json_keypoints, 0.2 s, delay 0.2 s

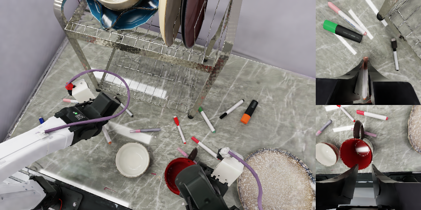R 192 -118 161, 49 3 -87, -13 -99 -10, 38. L 297 266 57, 43 46 -78, 76 -65 4, 11. Camera 169 -9 760, 32 11 -94, 33 -94 0
{"right": {"points": [132.9, -121.2, 265.8, 195.3, -89.4, 164.1, 187.7, -146.7, 158.1]}, "left": {"points": [245.6, 211.1, 149.8, 309.4, 255.7, 57.2, 285.6, 276.1, 55.9]}}

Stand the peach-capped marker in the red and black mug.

{"right": {"points": [148.8, -134.6, 309.6, 184.7, -65.6, 213.7, 187.9, -119.7, 193.5]}, "left": {"points": [203.6, 196.3, 201.6, 284.1, 208.2, 112.8, 271.2, 221.6, 105.2]}}
